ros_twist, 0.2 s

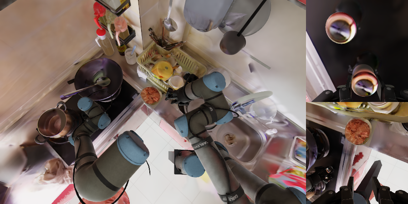R 339 -82 331, 4 44 -90, -36 -83 -42, 36. L 300 361 36, 0 -2 -100, 87 49 -1, 44. Camera 96 -1 1095, 29 1 -96, 4 -100 0

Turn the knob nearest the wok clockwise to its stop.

right_twist: {linear: {x: 0.000, y: 0.000, z: 0.000}, angular: {x: 0.00, y: 0.00, z: 0.00}}
right_gripper: {position: 0.036}
left_twist: {linear: {x: 0.000, y: 0.001, z: 0.002}, angular: {x: 0.00, y: 0.00, z: 0.00}}
left_gripper: {position: 0.042}
